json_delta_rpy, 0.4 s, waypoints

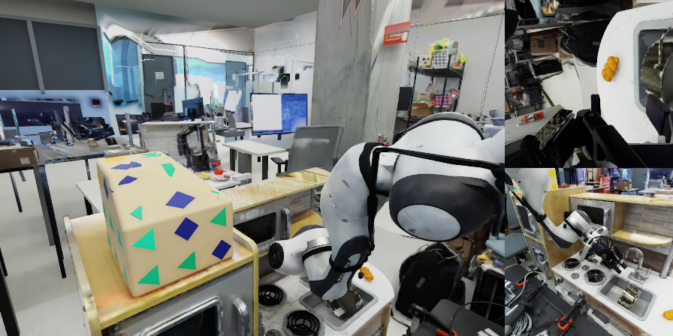R 605 -127 156, 0 -88 -48, 9 48 -88, 46. Camera 124 598 737, 78 -57 -27, -59 -81 0

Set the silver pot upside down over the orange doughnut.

{"arm": {"position": {"x": 12.4, "y": -14.2, "z": 1.4}, "rotation": {"roll": 31.1, "pitch": -0.9, "yaw": 4.1}, "grip": 0.77}}
